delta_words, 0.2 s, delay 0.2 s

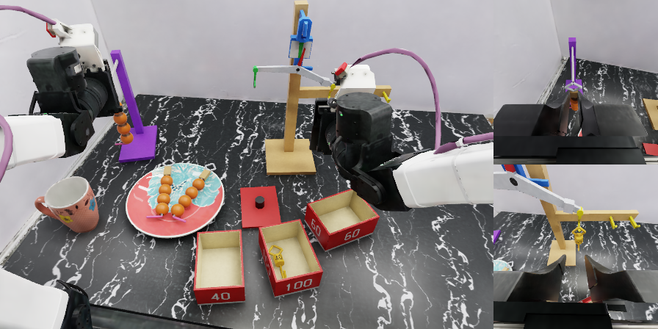R 159 383 520, 2 15 99, 100 0 -2, 42. L -294 333 581, -12 16 98, 99 -2 12, 15. Camera 552, -1 68 73, 100 2 0

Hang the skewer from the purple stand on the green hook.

R away 1 tipaway 0 close 1 L right 2 down 2 near 7 ccw 1 close 15
